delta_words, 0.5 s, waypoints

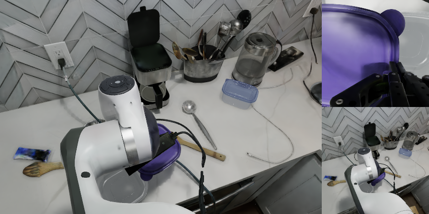R -87 642 296, -1 100 0, -79 -1 -61, 5. Camera 801, 1 78 62, 100 -1 0

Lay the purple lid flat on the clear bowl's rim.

R left 88 down 38 near 69 tipnear 1 cw 2 tipleft 1 close 5
